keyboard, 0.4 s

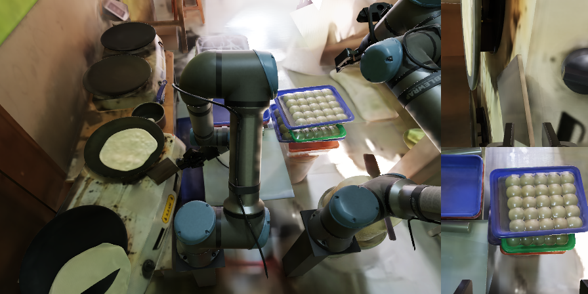R 414 479 676, -1 89 45, 99 -4 10, 88. L -174 916 596, -89 31 -33, 29 95 11, 27. Camera 1013, 0 80 61, 100 0 0

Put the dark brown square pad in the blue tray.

L> a16 f2 s6 x2
